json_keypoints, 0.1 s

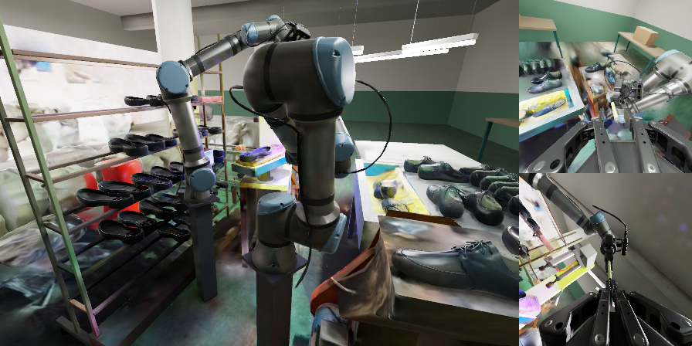R 282 -192 514, 45 72 53, 20 -65 73, 6. L 304 -120 575, -9 -75 -65, -98 -6 21, 42. Camera -449 -805 523, 57 75 -33, 79 -61 0
{"right": {"points": [228.9, -279.4, 451.2, 279.7, -183.9, 504.7, 285.0, -201.0, 523.8]}, "left": {"points": [314.8, -29.5, 653.6, 273.4, -121.7, 581.8, 333.8, -117.8, 568.7]}}

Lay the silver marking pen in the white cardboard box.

{"right": {"points": [228.8, -279.2, 451.4, 280.3, -185.7, 507.2, 284.3, -198.8, 521.8]}, "left": {"points": [314.7, -29.6, 652.8, 292.8, -120.4, 576.7, 313.9, -119.1, 572.1]}}
